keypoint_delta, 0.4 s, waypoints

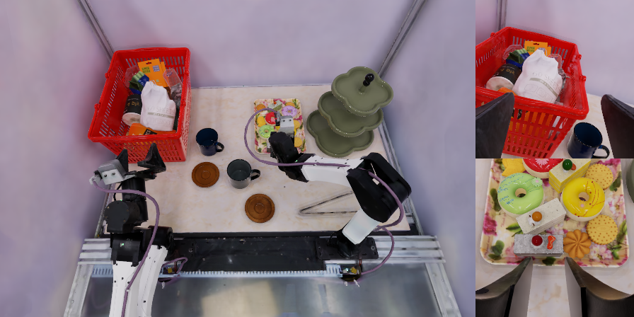R 131 857 543, 1 46 89, 100 -4 1, 33. L -298 608 375, -15 -31 94, 97 -25 8, 86. Camera 954, -3 87 49, 100 4 0

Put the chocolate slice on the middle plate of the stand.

R497505503486492501495494504 L500500500
